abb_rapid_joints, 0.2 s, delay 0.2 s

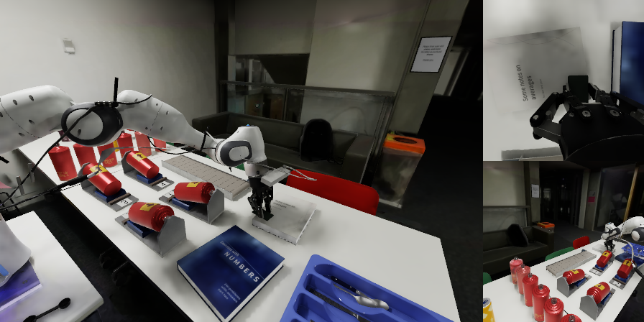R joints -23 68 -16 -53 -2 127 -113, 672 -470 60, -3 -31 -95, -100 6 2, 45. Camera 107 -782 570, 72 56 -41, 62 -79 2
MoveAbsJ [-22.7,68.3,-15.7,-52.8,-2.0,127.5,-113.0], vmax, fine, tool0;
g_MoveTo 45.4;

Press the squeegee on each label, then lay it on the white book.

MoveAbsJ [-23.4,70.3,-15.5,-51.0,-1.6,127.6,-112.7], vmax, fine, tool0;
g_MoveTo 5.0;
